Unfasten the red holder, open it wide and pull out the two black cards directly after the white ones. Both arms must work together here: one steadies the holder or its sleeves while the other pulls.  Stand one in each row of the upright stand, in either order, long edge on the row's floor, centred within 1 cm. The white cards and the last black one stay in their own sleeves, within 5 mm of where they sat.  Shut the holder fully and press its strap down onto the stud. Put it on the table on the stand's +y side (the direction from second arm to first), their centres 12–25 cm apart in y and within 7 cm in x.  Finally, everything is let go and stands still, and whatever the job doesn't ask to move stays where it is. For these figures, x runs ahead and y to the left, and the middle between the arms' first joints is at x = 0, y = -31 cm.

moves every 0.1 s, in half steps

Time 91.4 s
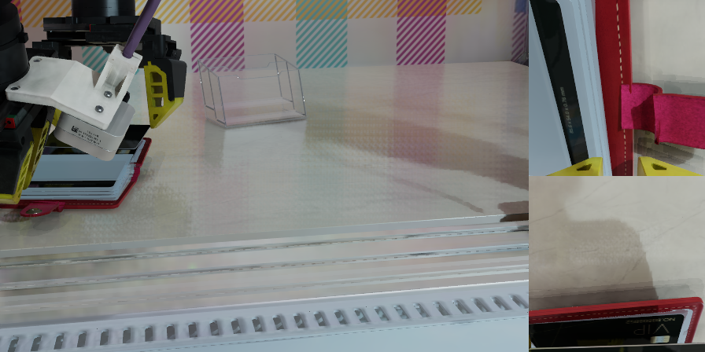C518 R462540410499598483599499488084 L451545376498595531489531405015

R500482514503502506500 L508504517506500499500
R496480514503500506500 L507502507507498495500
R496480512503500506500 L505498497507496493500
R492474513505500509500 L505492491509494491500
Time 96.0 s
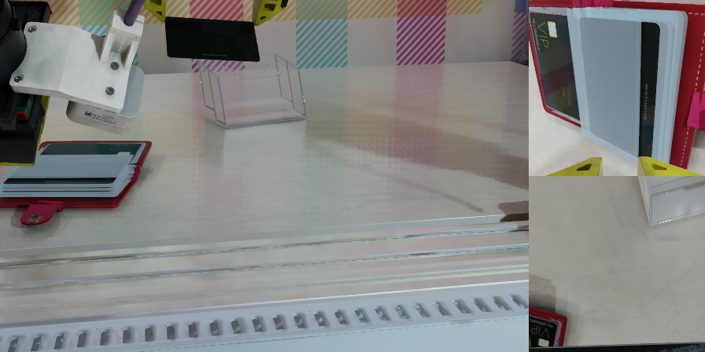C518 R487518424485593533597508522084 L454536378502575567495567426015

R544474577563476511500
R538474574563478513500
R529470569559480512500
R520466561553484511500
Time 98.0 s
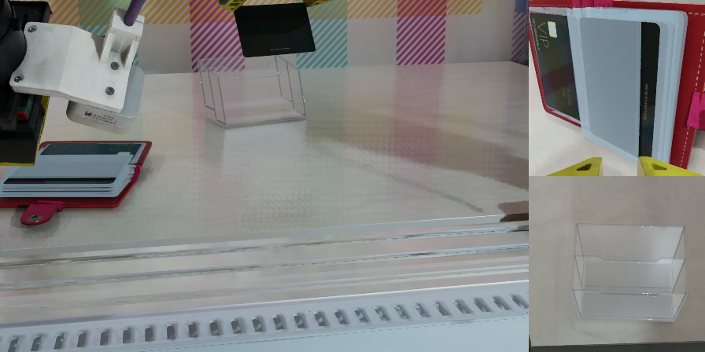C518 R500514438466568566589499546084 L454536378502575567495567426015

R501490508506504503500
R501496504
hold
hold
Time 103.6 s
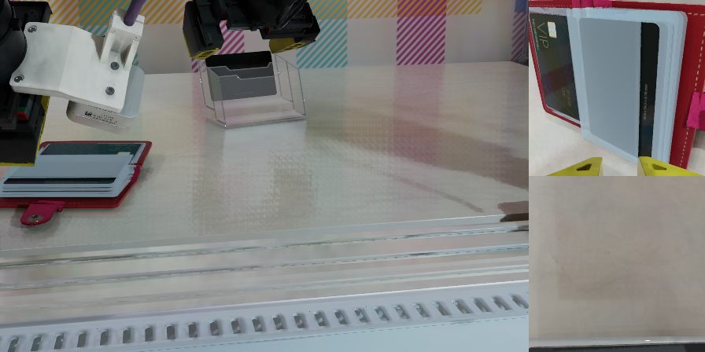C518 R491530461467563570590499543089 L454536378502575567495567426015

R500498500500500500505
hold
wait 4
R500478502
R500458502
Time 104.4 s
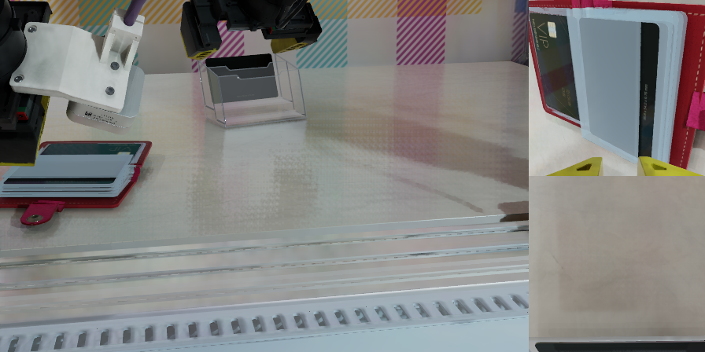C518 R491530461467563570590499543091 L454536378502575567495567426015

R509432479498500500495
R516406458498500502495
R505416436485494504494
R487440423473488508494
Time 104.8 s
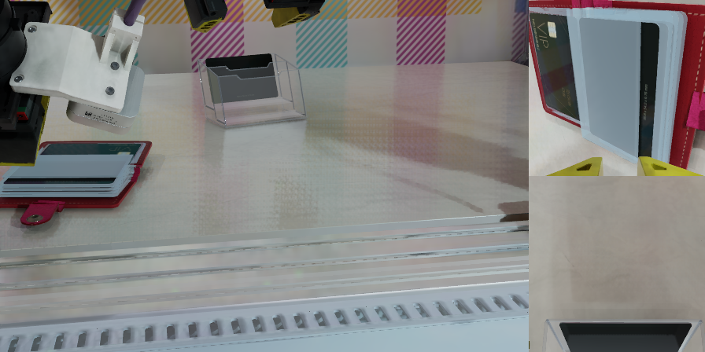C518 R491521457466565568589500545084 L454536378502575567495567426015

R474482414456484508494
R470504409447482507494
R469504405443482506494
R465502402442482508494
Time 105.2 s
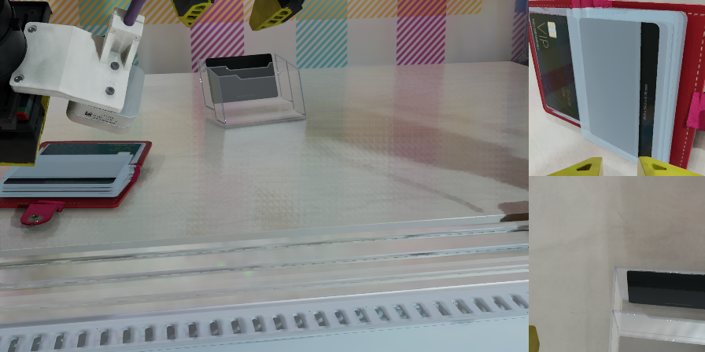C518 R487521448459575552585511551076 L454536378502575567495567426015

R466510400440480508494
R468524397439480506494
R468542397437480503494
R468554395435480503494
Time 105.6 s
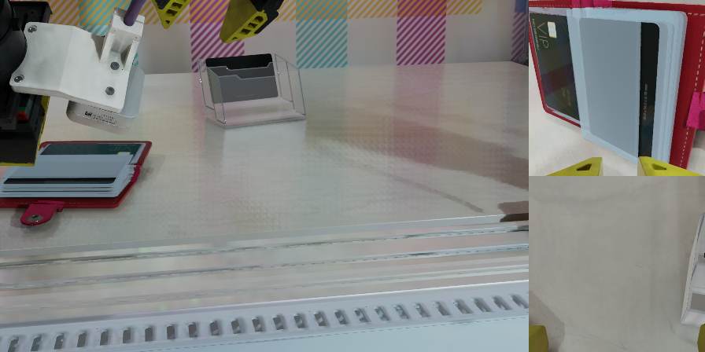C518 R480523435451584524578529556067 L454536378502575567495567426015

R479540418449486501494
R479536420451486503494
R473532419451486505494
R477522434459490504494
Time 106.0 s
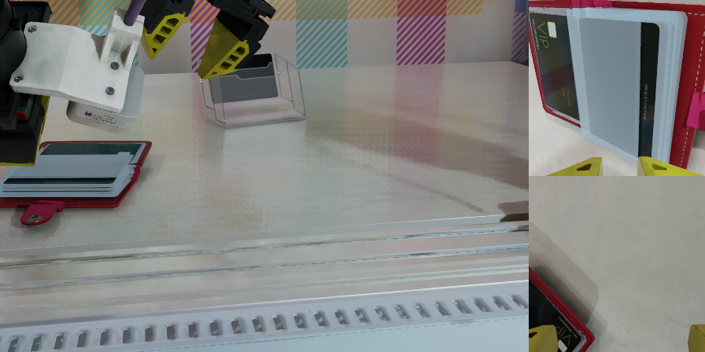C518 R476530425448586503572542555058 L454536378502575567495567426015

R474530424455488502494
R473530417451486503494
R477522434459488502494
R480526427455486502494
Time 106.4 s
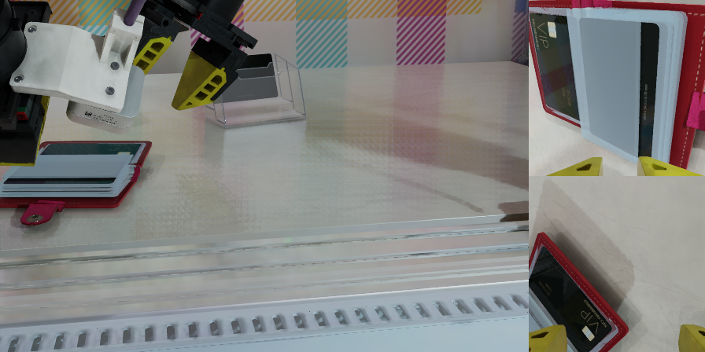C518 R472535417447583485568552552049 L454536378502575567495567426015

R482524427453486502494
R481520431457488502494
R486526440462490499494
R491524450470494498494
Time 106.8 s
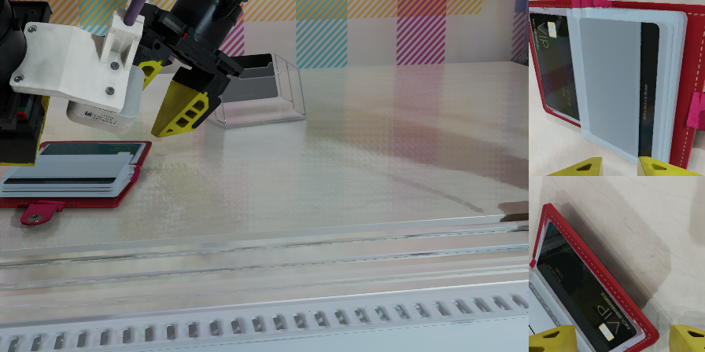C518 R469540411447579470564561548040 L454536378502575567495567426015

R491520462476496499494
R496518471480498497494
R495516477484500498494
R494514483486500498494
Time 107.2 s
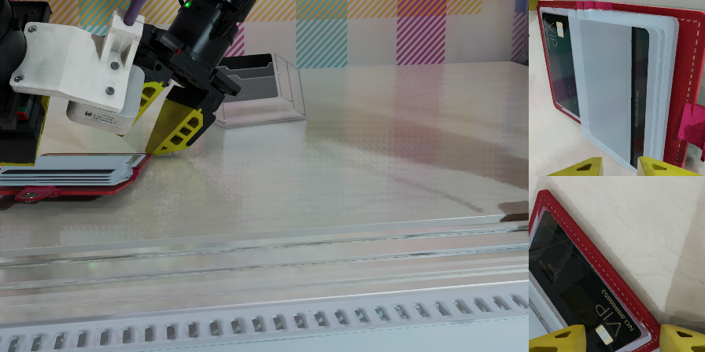C518 R468544409448578466564562546032 L454536378502575567495567426015

R494510485488500500494
R494514483488500500494
R496518483488500500494
R498524484488500498494
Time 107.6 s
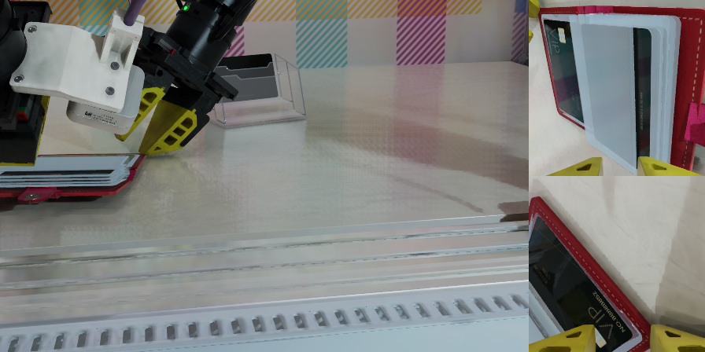C518 R468544409447578466563563546023 L454536378502575567495567426015

R501522482488500498494
R501520480488500496494
R503518480488500496494
R503518480488500496494
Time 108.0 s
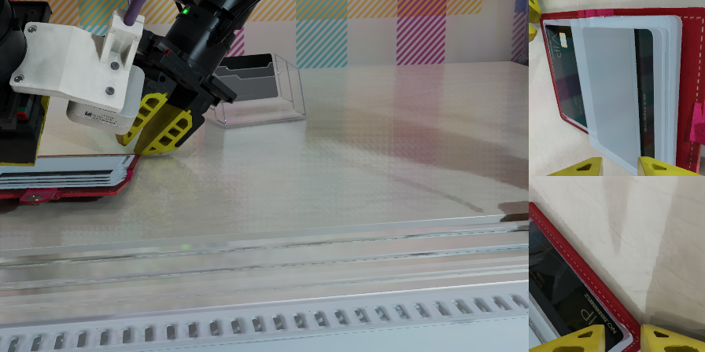C518 R467545410447577466562563546014 L454536378502575567495567426015

R503516478488500496494
R505516478488500496495
R505514478489500494495
R507512479491500495495
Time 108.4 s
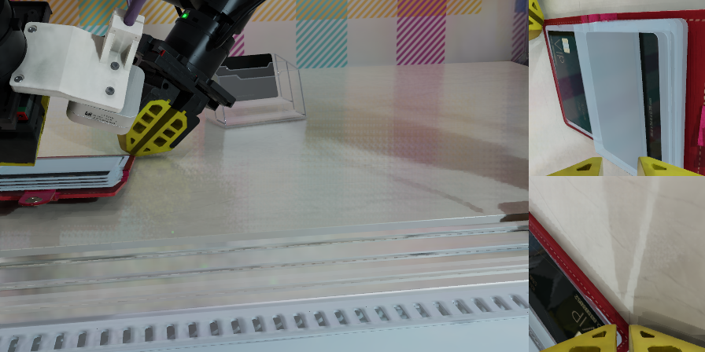C518 R467546409446577465562564545003 L454536378502575567495567426015

R507510481491500495495
R506508483493500495500
R508508483495500495500
R508508485495498495500
